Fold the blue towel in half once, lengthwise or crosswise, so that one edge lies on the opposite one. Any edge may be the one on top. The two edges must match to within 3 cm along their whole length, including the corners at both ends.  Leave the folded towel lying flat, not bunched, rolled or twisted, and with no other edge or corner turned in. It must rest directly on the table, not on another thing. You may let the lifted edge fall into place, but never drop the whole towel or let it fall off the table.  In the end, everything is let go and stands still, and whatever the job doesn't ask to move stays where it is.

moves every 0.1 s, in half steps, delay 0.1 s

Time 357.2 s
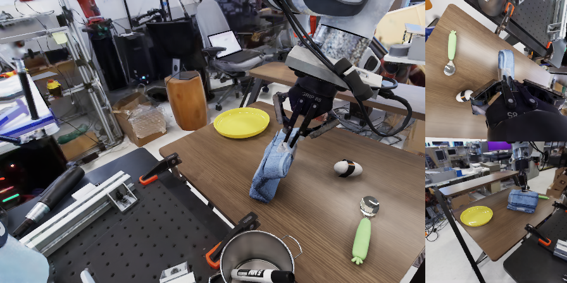C533 R528580356458591492417466545009e466446329

R499494497
R497494497
R497496497
R496496498
R496496498
R496496498
R496496498
R496456498493500486492
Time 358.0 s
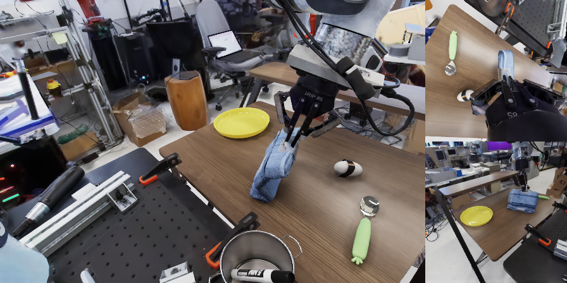C533 R529579356458591492417466545009e464445328

R496414500486500472492
R492378499478500460492
R486358503475502452492
R481396503483502464492
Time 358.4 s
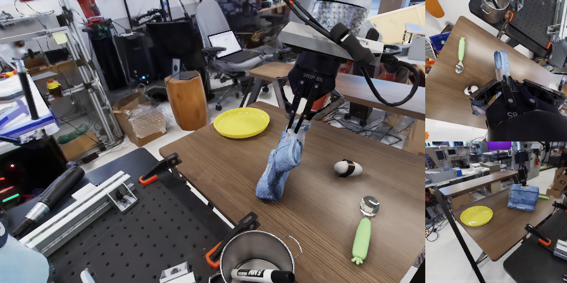C533 R530566356470594484414481546009e458439326

R481442498491502476492
R490484489495502487492
R501510483496502489492
R507516488495502491492
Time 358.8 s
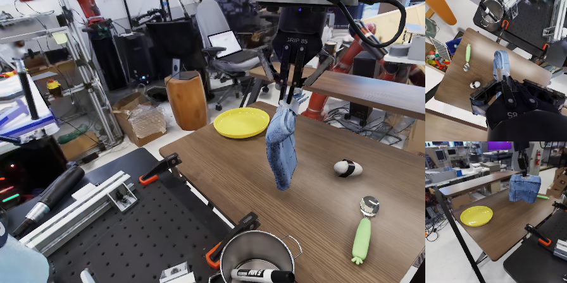C533 R527557357476596482413487547009e450431323

R508512492495500491492
R507506499497500492492
R506502502
R503500503
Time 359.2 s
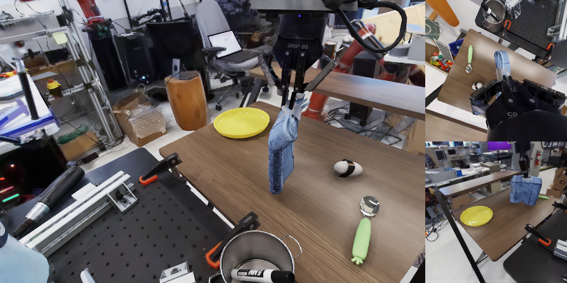C533 R528559356480596481412491548009e450431323

hold
hold
hold
hold
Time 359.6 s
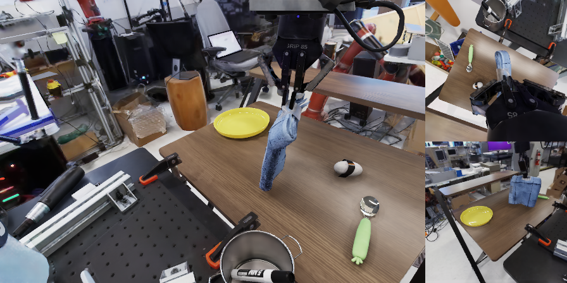C533 R528559356481596481412492548009e449431323

hold
hold
hold
hold
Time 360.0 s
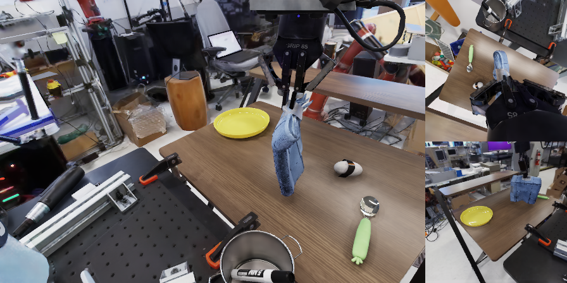C533 R528558356481596481412492548009e449431323

hold
hold
hold
hold
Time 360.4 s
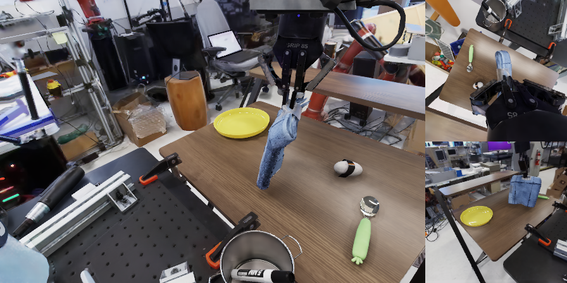C533 R528558356481596481412492548009e449431323

hold
hold
hold
hold
